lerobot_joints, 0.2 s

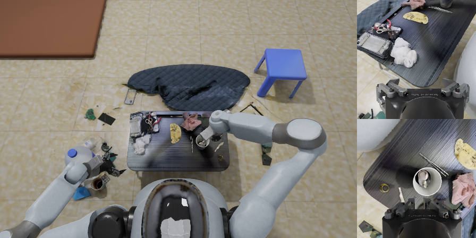R joints 41 50 -103 105 12 -18 -49, 451 -177 395, 12 0 -99, 77 63 10, 19. L joints 134 -18 -66 -116 -33 15 33, 320 316 366, 38 -45 -81, -83 -56 -8, 96. Camera -16 -11 1585, 44 1 -90, 1 -100 -1
{"right_j1.pos": 41.3, "right_j2.pos": 50.1, "right_j3.pos": -103.2, "right_j4.pos": 104.6, "right_j5.pos": 12.5, "right_j6.pos": -17.7, "right_j7.pos": -48.8, "right_grip.pos": 19, "left_j1.pos": 134.1, "left_j2.pos": -17.5, "left_j3.pos": -66.0, "left_j4.pos": -115.6, "left_j5.pos": -33.2, "left_j6.pos": 14.8, "left_j7.pos": 33.0, "left_grip.pos": 94}

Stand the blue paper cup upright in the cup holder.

{"right_j1.pos": 45.3, "right_j2.pos": 37.9, "right_j3.pos": -105.3, "right_j4.pos": 114.1, "right_j5.pos": 8.1, "right_j6.pos": -21.8, "right_j7.pos": -48.2, "right_grip.pos": 19, "left_j1.pos": 136.6, "left_j2.pos": -26.8, "left_j3.pos": -63.5, "left_j4.pos": -114.4, "left_j5.pos": -33.0, "left_j6.pos": 11.8, "left_j7.pos": 27.0, "left_grip.pos": 95}
